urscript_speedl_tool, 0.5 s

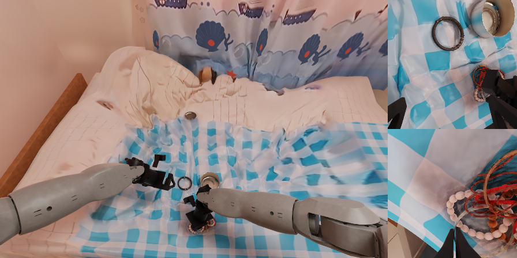R 5 933 197, -23 91 -33, 82 36 44, 2. L -128 802 349, 42 89 14, 87 -36 -33, 89. Base. Camera 981, 0 77 63, 100 0 0

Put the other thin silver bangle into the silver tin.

speedl(in_tool([-0.005, -0.033, -0.059, 0.22, -0.13, 0.03]), a=5) # right
rq_move(255) # right
speedl(in_tool([0.000, 0.000, 0.000, 0.00, 0.00, 0.00]), a=5) # left
rq_move(0) # left
set_base([0.000, 0.000, 0.000])
